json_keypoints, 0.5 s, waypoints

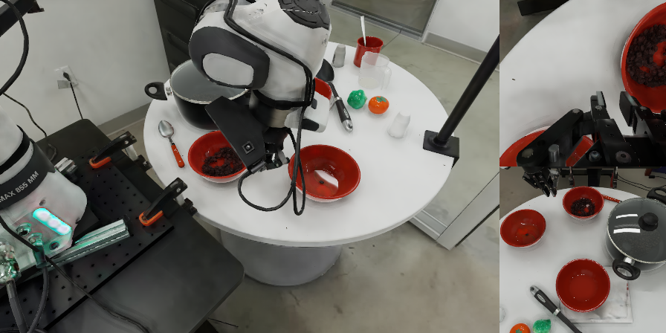R 368 -176 104, -1 24 -97, 22 95 23, 24. Camera 60 -468 576, 46 47 -75, 69 -72 -3
{"arm": {"points": [369.5, -204.1, 220.7, 362.9, -196.3, 99.1, 372.7, -154.9, 109.1]}}

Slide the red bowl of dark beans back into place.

{"arm": {"points": [340.7, -182.2, 211.8, 342.4, -169.9, 90.4, 349.4, -127.8, 102.9]}}
